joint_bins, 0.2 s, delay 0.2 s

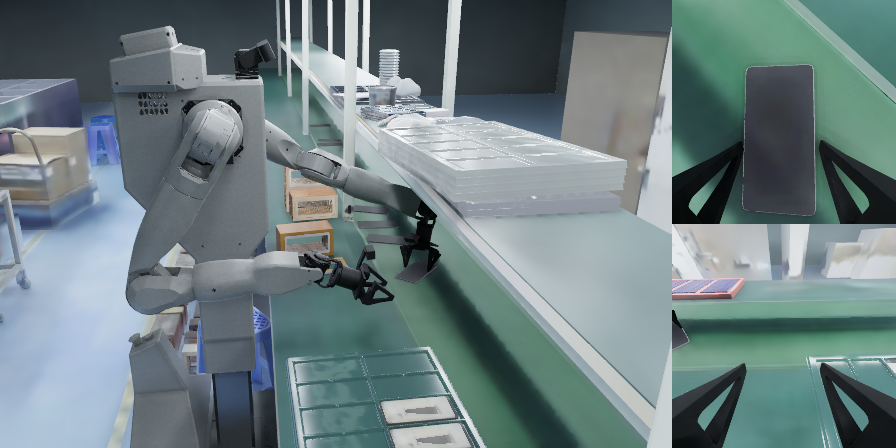R joints 31 -3 -3 126 -5 -27 -1, 444 -252 154, 93 -2 -37, -3 -100 -1, 89. L joints 52 26 -64 -41 -8 -38 79, 665 189 14, -27 -40 -88, -72 69 -8, 89. Camera 89 -1682 882, 14 93 -34, 99 -15 0

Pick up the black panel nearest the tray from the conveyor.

128 128 128 128 128 128 128 253 129 125 128 133 128 127 128 253
